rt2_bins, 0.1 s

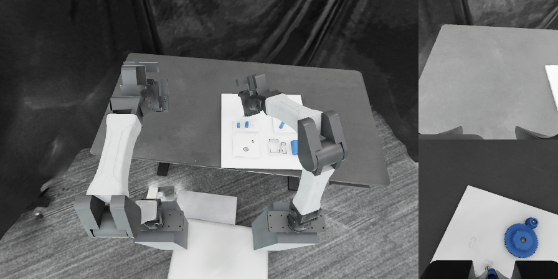R 431 -96 54, 57 20 -80, 34 -94 0, 9. L 342 248 229, 75 -1 -66, -2 -100 -1, 74. Camera -131 50 871, 47 1 -88, 1 -100 -1

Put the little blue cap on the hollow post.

0 128 128 128 128 128 128 255 128 128 128 128 128 128 0
